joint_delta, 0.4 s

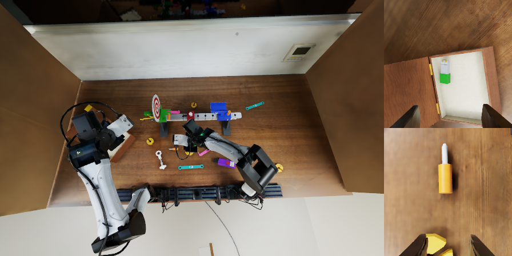R joints 43 103 63 -28 -19 -40, 248 64 68, 3 48 -88, 100 -3 2, 30. L joints 20 67 81 -69 1 70, 263 346 302, 53 19 -83, -60 -60 -53, 44. Camera 40 22 909, 35 0 -94, -3 -100 -1

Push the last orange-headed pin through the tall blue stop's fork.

R521550523529483501499 L500518504498496497501
